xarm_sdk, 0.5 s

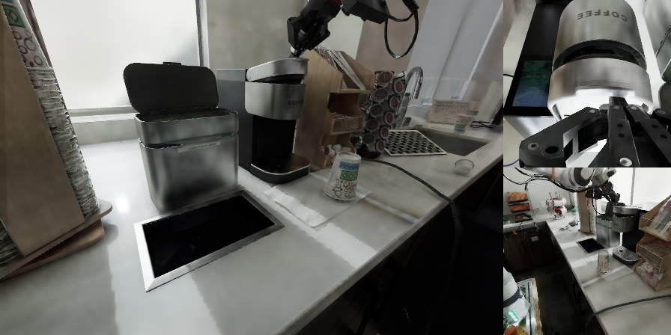R 684 74 352, 60 1 -80, -3 100 -1, 0. Camera 265 487 313, 74 -53 -42, -57 -82 3
arm.set_servo_cartesian([684.1, 73.8, 351.6, -179.5, 37.1, -178.2])
arm.set_gripper_position(1)

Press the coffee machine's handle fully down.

arm.set_servo_cartesian([667.6, 66.6, 334.9, -179.7, 37.0, -180.1])
arm.set_gripper_position(0)
